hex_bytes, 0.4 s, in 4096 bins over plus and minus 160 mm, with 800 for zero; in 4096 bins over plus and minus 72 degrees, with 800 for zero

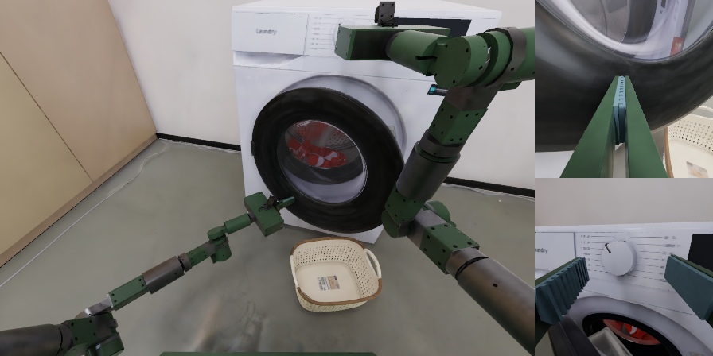R 198 78 548, -4 5 100, 100 0 4, 77. L 82 581 538, 87 1 49, 49 -1 -87, 0. Base. Camera 893, 0 66 75, 100 0 0

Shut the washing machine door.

84065989F73E7EE7FF1A480972C9988827FB800FE8800801805
